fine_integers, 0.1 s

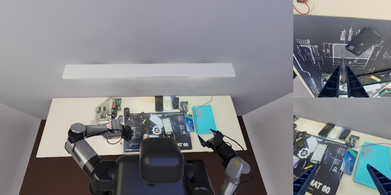R 241 -409 269, 75 32 -58, 39 -92 0, 101. L 279 129 54, 4 -28 -96, 99 12 0, 11. Camera 61 28 1272, 42 -2 -91, -1 -100 2
24094,-40851,26925,-25875,-5257,-13371,10099,27863,12940,5438,19340,21748,-2795,1148

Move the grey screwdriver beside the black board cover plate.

24094,-40851,26925,-25875,-5257,-13370,10100,24622,12857,6033,20492,20431,-3413,0
